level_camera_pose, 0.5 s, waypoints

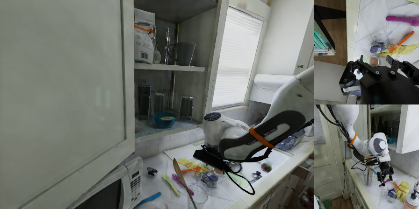R 340 505 575, 29 94 18, -69 7 73, 87. Camera 825, 1 27 96, 100 -5 0
R585626394529594518431507573087

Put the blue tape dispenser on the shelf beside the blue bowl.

R583634400538591517458501591088
